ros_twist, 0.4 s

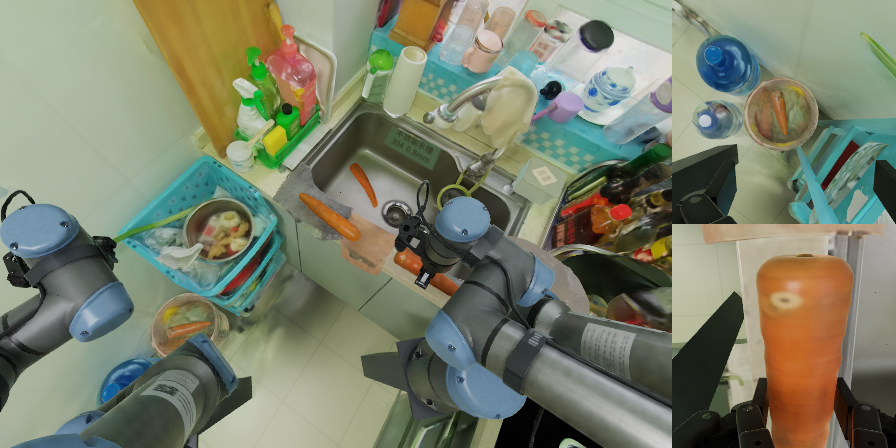R 229 -334 34, -5 -14 -99, 72 -69 6, 46. L 301 402 62, 2 27 -96, 100 -9 0, 88. Camera 80 -21 759, 39 -13 -91, -16 -98 8

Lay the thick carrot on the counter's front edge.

right_twist: {linear: {x: 0.002, y: 0.003, z: -0.008}, angular: {x: 0.00, y: 0.00, z: 0.00}}
right_gripper: {position: 0.006}
left_twist: {linear: {x: 0.000, y: 0.000, z: 0.000}, angular: {x: 0.00, y: 0.00, z: 0.00}}
left_gripper: {position: 0.088}
